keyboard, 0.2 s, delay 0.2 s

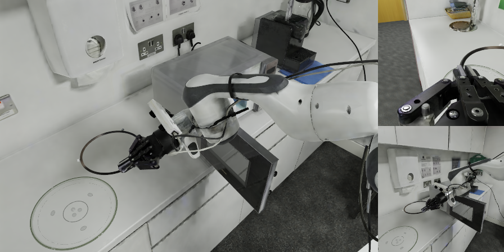R -177 619 538, -83 32 -45, -47 2 88, 6. Camera 862, 0 66 75, 100 0 0

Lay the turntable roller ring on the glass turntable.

> a32 f31 s16 x6
